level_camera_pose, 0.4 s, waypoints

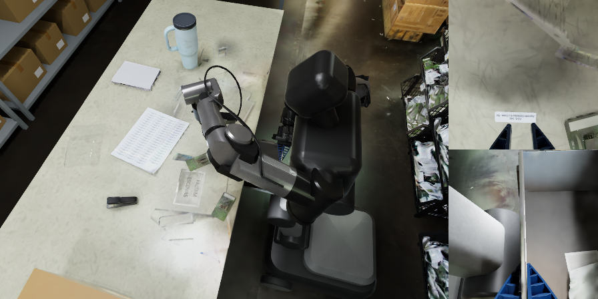R 262 1109 624, -19 63 -76, -97 1 24, 3. L -59 976 652, 8 100 2, 19 1 -98, 17. Camera 1021, 0 86 52, 100 0 0
R565777406481563424403501524003 L485744413508600502519501402017

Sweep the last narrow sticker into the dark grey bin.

R565777406481563424403501525000 L484745413508600502517500401016
